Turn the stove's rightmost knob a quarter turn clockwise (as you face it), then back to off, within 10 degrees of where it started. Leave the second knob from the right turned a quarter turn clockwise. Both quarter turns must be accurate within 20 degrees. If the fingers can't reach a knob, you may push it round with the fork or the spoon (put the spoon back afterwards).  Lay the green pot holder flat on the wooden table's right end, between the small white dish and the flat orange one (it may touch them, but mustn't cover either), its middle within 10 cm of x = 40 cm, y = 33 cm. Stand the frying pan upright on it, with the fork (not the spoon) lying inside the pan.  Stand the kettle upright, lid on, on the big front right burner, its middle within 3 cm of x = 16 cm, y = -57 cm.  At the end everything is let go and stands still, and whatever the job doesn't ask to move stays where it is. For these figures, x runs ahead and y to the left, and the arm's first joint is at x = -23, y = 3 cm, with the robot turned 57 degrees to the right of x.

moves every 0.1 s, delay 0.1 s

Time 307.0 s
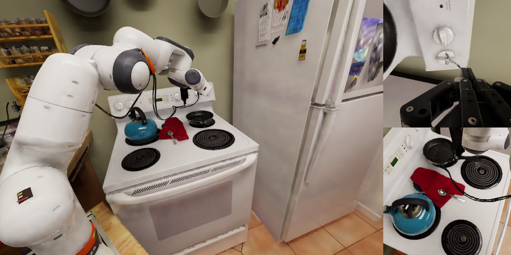C525 R510548512513530595499405530003e444502362

R494480490502498497497
R495481494503498498497
R498480495503499498497
R500480495503499498497
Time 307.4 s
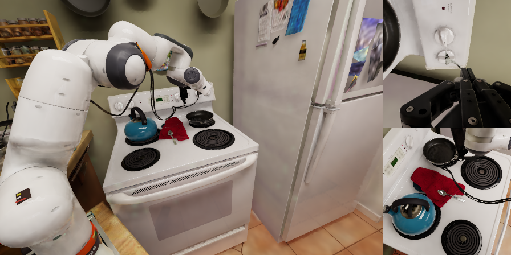C525 R508547509512530594496405531003e443499359

R501484496
R501491497
R500498499
R500503501
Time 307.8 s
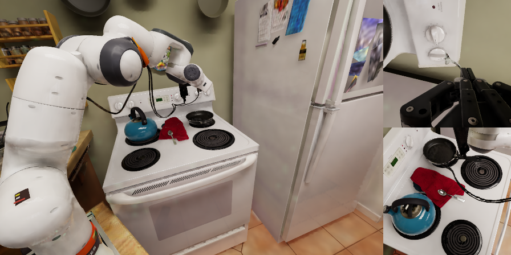C525 R508541508512528595494404529003e442497357

R500504502
R501503502
R502501502
R502500502
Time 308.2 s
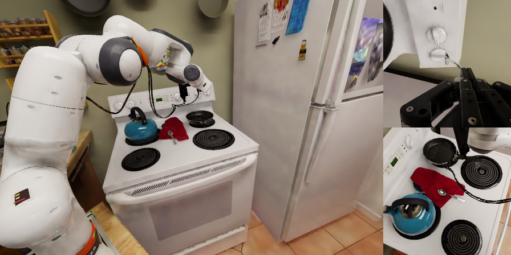C525 R508542507512528595495404529003e441497357

R502500502
R502500502
R502500502
R502500502
R500506504496497495497
R498511505491494490497
R496517507486491486497
R494519508484491484497
R492520508483491484497
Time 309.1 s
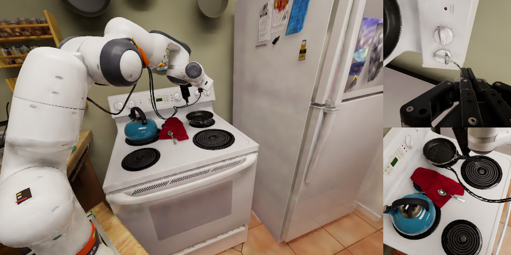C525 R508545508509535593482408536003e441498358

R492520507484490483497
R493519507484490483497
R494519506483490483497
R495518506483490483497
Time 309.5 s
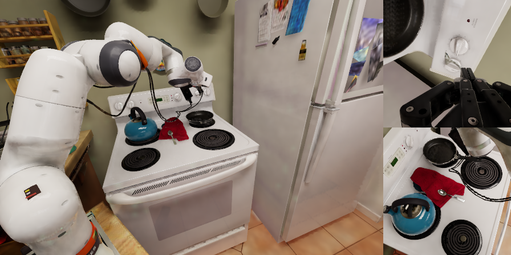C525 R505551510507548587462421547003e439499361

R495517508484491483497
R495516509484491483497
R496516510484490482497
R496516511484490482497
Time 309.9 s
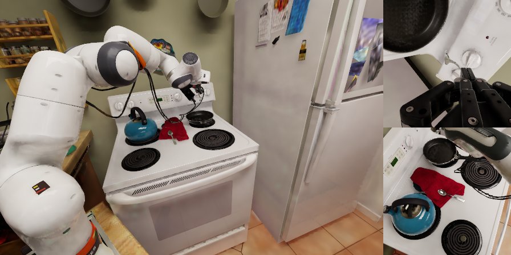C525 R503557510507562578443438554003e437501364

R496516511484490482497
R497516511484490482497
R496515512484490481497
R497515512484490481497
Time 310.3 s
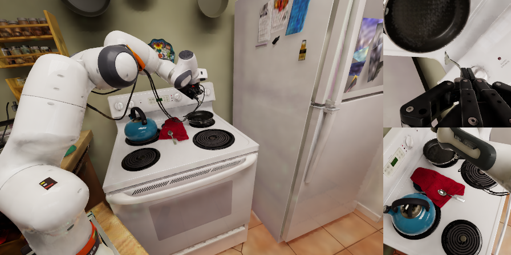C525 R502563511511572568428459555003e435503368

R497515513484491481497
R498515513485491481497
R499515513485490481497
R500520516487492483497
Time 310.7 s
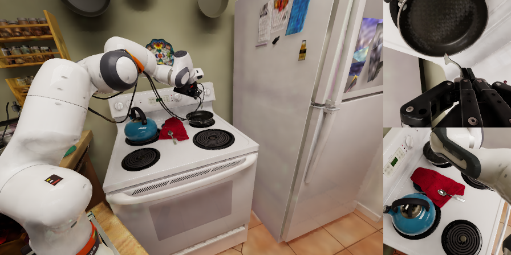C525 R500568512517580557416482551003e433507372

R502526518490493486497
R504529520494496490497
R506530521497498493497
R508526519499499495497
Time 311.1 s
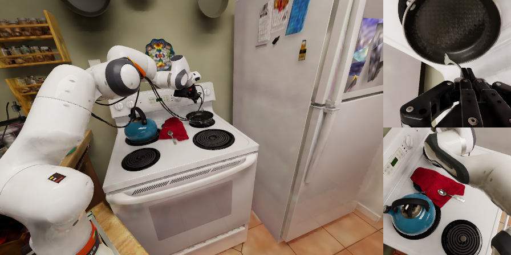C525 R500576515523584550412496547003e432513377

R508522519500499496497
R503516510501500496497
R499512502501500497497
R495511496502500497497
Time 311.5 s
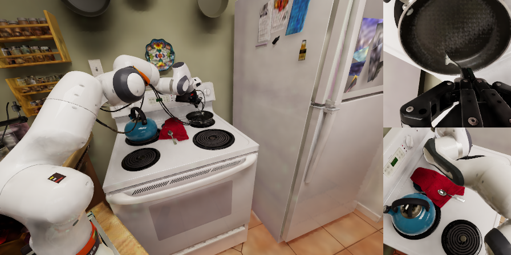C525 R501585517523584548411498546003e433519380

R491514490
R488520485
R485525480
R484530478
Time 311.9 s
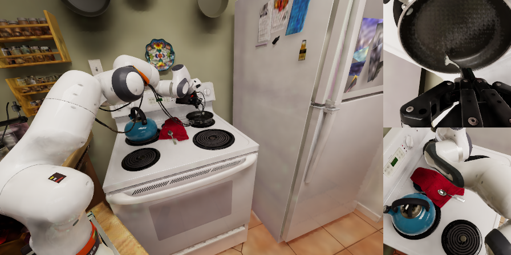C525 R502586517525582551412498547003e433518380

R483535476497499500497
R483540476496499500497
R484542477496499500497
R485532483497498500496
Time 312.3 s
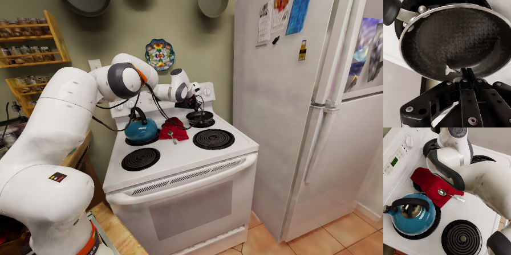C525 R500591513526582551412498547004e431515379

R486528486498498499496
R486523489
R486520491
R487515493
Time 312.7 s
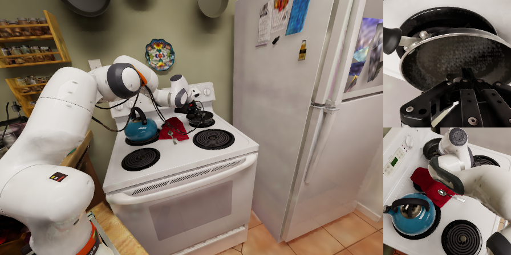C525 R499599510526583550412499548003e431515379

R488513494
R489512495
R490512496
R490513496
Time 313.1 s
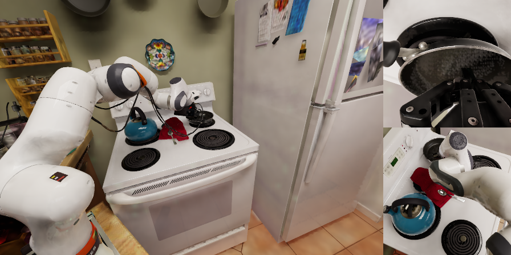C525 R498602509526583549412499548003e430515379

R490514497
R490512498
R491510499
R491507500
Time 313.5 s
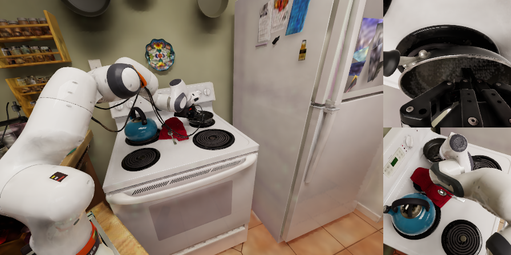C525 R498604508526583549412500548003e430515379

R492505502
R492504502
R495502502
R498499501
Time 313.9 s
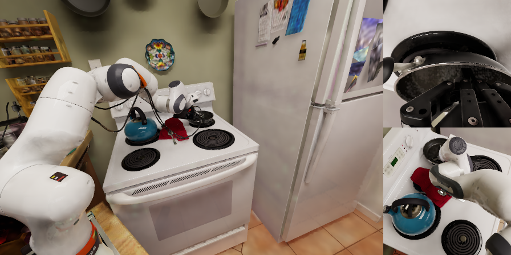C525 R496606508526583549411500546003e430515379

R501498500
R502498500
R502497500
R502497500
R502498500
R502498500
R501498500
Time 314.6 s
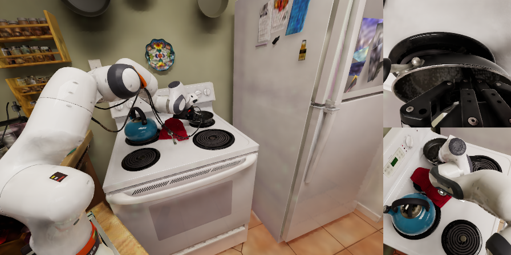C525 R496606508526583550411500546003e430515379

R500498501
R499498501
R499498501500500500540
R499498501500500500540
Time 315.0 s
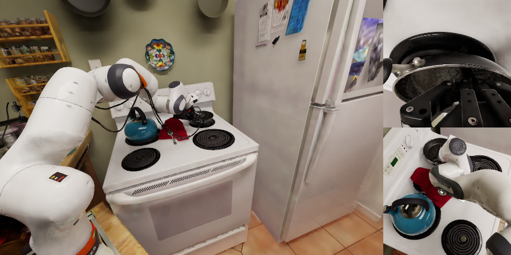C525 R496606508526583550411500546004e430515379

R500498501500500500540
R500498501500500500537
R500498501500500500528
R500499500500500500518
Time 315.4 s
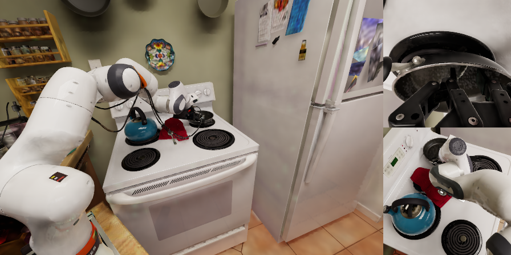C525 R496606508526583550411500546038e430515379

R500499500499500500509
hold
hold
hold
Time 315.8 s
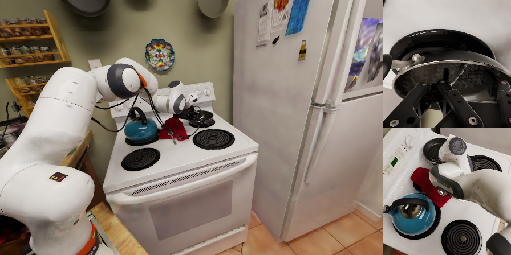C525 R496606508526583550411500546052e430515379

hold
R499502499
R500501499
hold
R498485497
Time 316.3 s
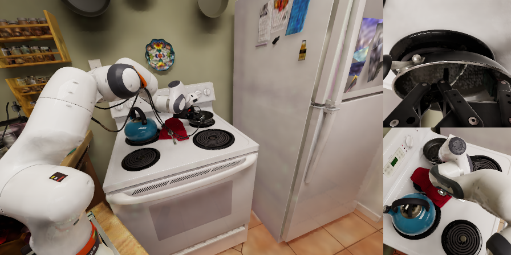C525 R496606508526583550411500546052e430515379

R497470494
R498452486
R498440479
R504449468500493501500
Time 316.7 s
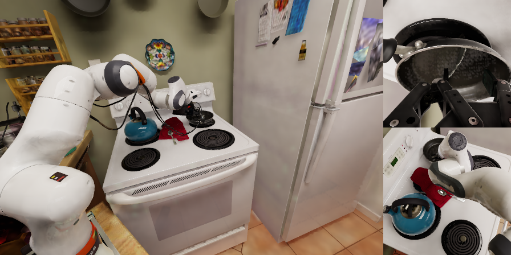C525 R496597508526583550411501545052e430511376

R508464459500485501500
R515482452500479501500
R519493449500476502500
R513498461500482501500
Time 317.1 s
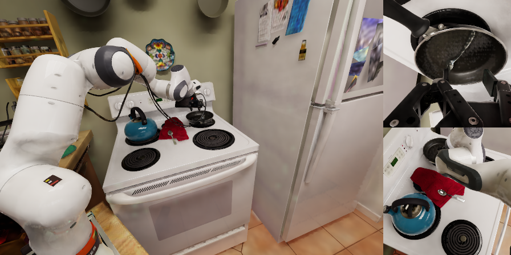C525 R500585499519583553406501533052e433502367

R511498463501481501500
R509496464502479501500
R504497472502483501500
R510496469502484501500
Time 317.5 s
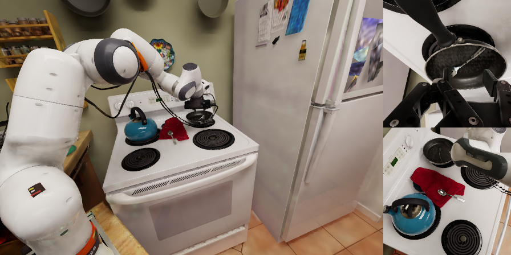C525 R506584489508583555401500514052e440498360

R510496471501485501500
R509496472502485501500
R507497479502489501500
R507497482502491501500
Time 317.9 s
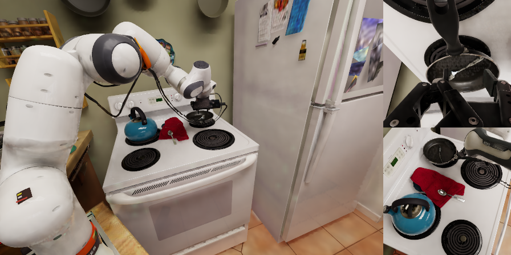C525 R510583482499583555400500499052e443497355

R505498485502492501500
R504497486502492501500
R505497488503493501500
R506496489503494501500
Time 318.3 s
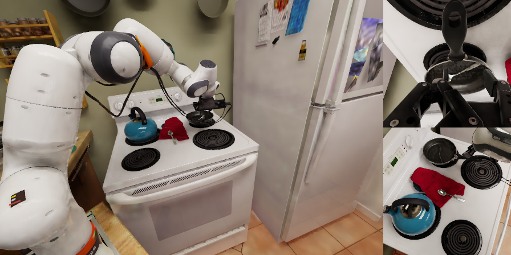C525 R512583477494584555401500490052e445496352

R506496491503495501500
R506496492503495501500
R506495493503495501500
R505496495503497501500
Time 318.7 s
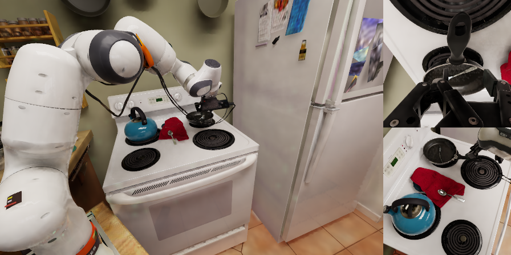C525 R513583474491584554401500484052e446496351

R504496498503498501500
R502497500503500501500
R501497501503500501500
R501497501503500501500
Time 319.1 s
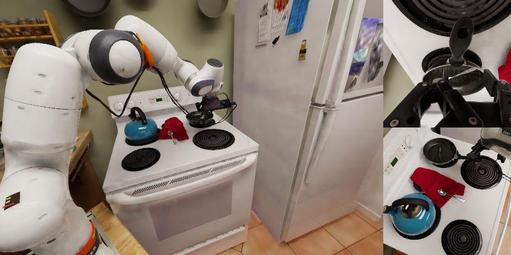C525 R514583473490584554402500481052e447496350

R502497501503501501500
R503498500
R502499500
hold
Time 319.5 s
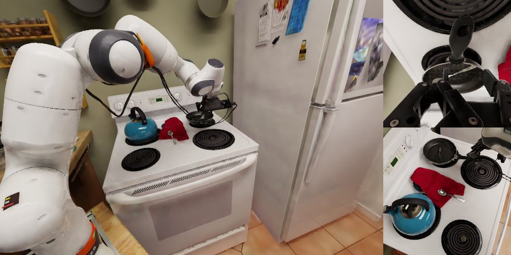C525 R514582473489582556402499481052e447496350

hold
hold
hold
hold
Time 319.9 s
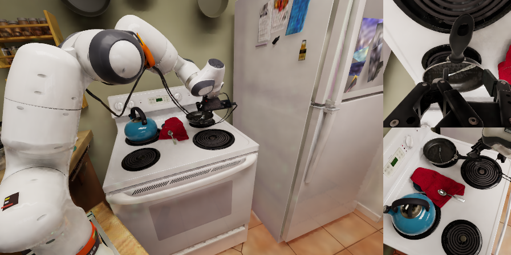C525 R514582473488582556402499481052e447496350

hold
R501514505500499499500
R500528512500497499500
R500528512
R501534518
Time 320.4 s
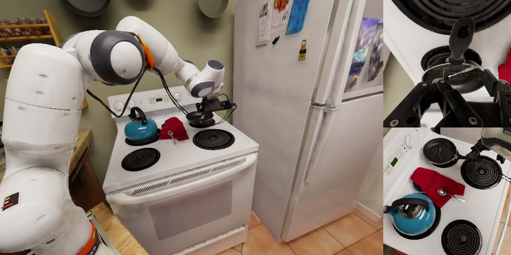C525 R514584473488582556402500480052e448496350

R503534521500498500500
R503532523500497500500
R504524522
R505521521
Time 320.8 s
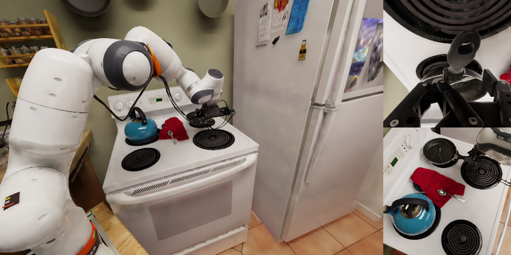C525 R512593476487582555402499478052e451500353

R505518520
R505516519
R505515517
R505514516
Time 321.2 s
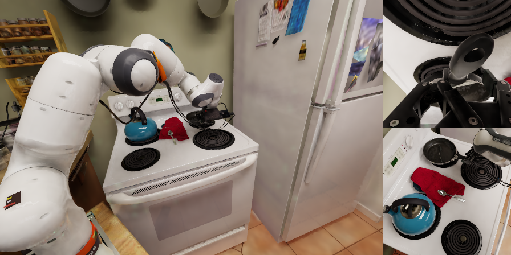C525 R512598479486582556403498478052e452504356

R505513515
R505513514
R504513514
R504513513
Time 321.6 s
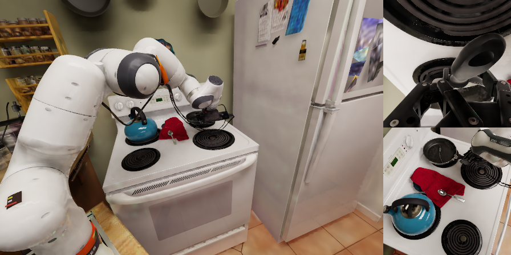C525 R512600482486582556403498478052e453506357

R505511512
R505509510
R506507509
R506506508
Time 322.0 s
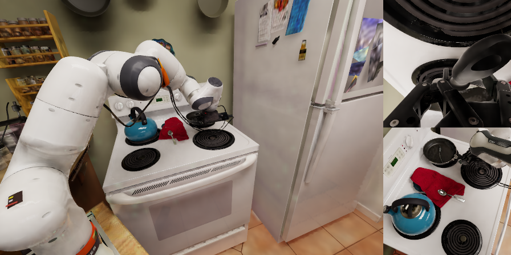C525 R512602483485581556403498477052e454507358

R505506507
R505506507
R504506506
R504505505
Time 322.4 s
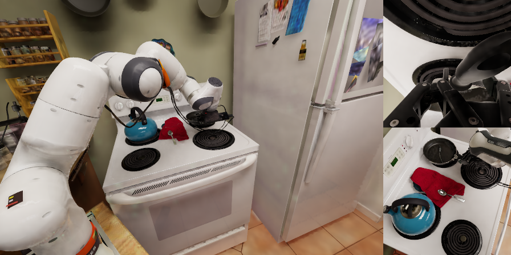C525 R512602484486582556403499476052e454508359

R503503502
R502501500
R501499499
R500498498
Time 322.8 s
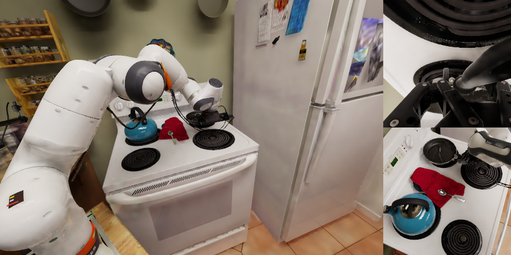C525 R513604485486582556403500477052e455510360

R499499498
R499499498
R498499497
R498499498
R498499498
R498499498
R498499498
R499499497500500500460
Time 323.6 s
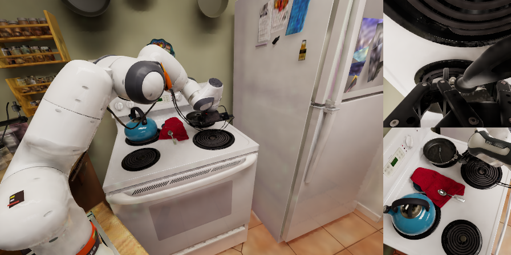C525 R513603485487582556403500477052e455510360

R499499497500500500460
R499499497500500500460
R499499497500500500461
R499499498500500500466
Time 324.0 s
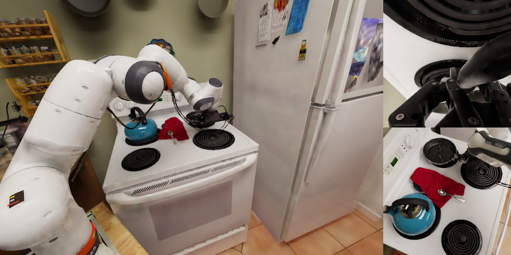C525 R513603485487582556403500477034e455510360

R499499498500500500466
R499499498500500500466
hold
hold
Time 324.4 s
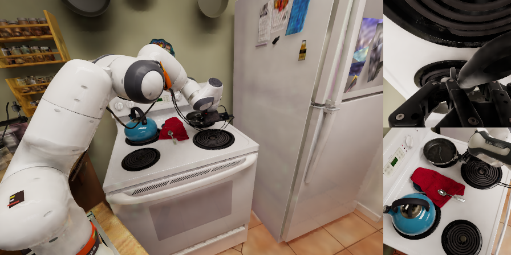C525 R513603485487582555403500477033e455509360

hold
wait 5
R501492501
R501484501502500500490
R500472501
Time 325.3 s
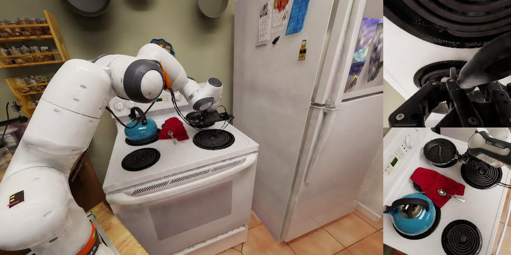C525 R513603484487582555403500477033e454509360

R500463501503500501490
R491451491503500502490
R483442482503500503469
R470439466503500503469
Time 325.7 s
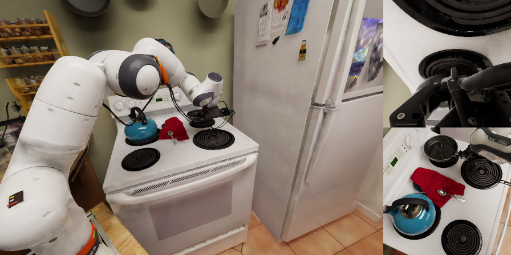C525 R514595484488581557403502478031e452505357

R459440454502500503469
R452444444
R460461455
R460462453
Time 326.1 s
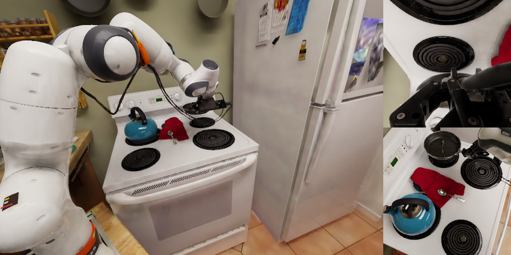C525 R506579473488580559402500480031e443492347

R458462452
R454457448
R454456451502498500490
R456458456503498500490
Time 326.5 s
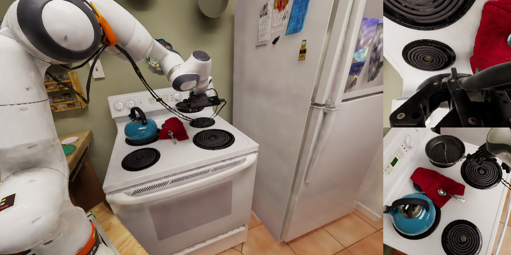C525 R496570460487580558402499480031e430483337

R458462461503498500490
R467471472
R467473475502497500490
R466473477502496500490
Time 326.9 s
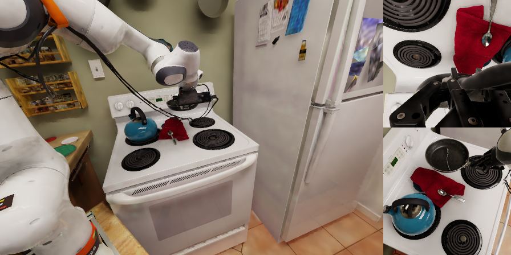C525 R485563448487580558402499480031e415477327

R463471477503496500490
R469472482503496500490
R466472482503494500490
R462473483503492500490
